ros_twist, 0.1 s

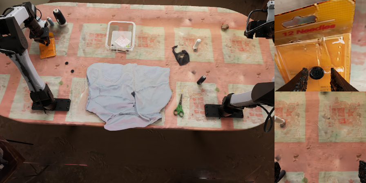R 275 -514 306, 47 -1 -88, -1 -100 1, 94. L 386 569 27, -1 -2 -100, 14 -99 2, 30. Camera -266 -6 962, 35 1 -94, 4 -100 0

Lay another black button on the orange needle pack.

right_twist: {linear: {x: 0.000, y: 0.000, z: 0.000}, angular: {x: 0.00, y: 0.00, z: 0.00}}
right_gripper: {position: 0.094}
left_twist: {linear: {x: -0.076, y: -0.069, z: 0.059}, angular: {x: -0.04, y: 0.05, z: -0.11}}
left_gripper: {position: 0.030}
